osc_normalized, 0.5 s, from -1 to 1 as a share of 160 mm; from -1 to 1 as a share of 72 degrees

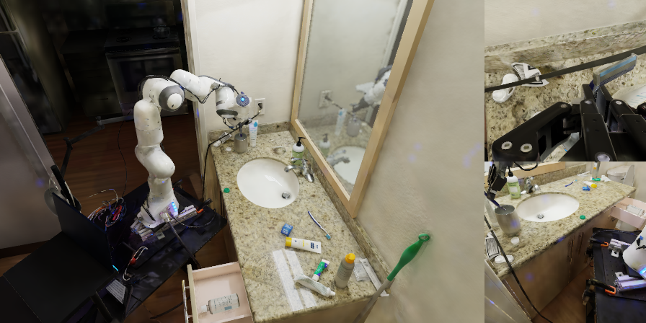R 14 608 173, -40 42 -81, 74 67 -2, 11. Camera 1041 -589 1211, -49 58 -64, 76 64 0

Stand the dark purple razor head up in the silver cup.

[0.044, -0.043, -0.332, 0.000, -0.004, 0.001, 1.00]
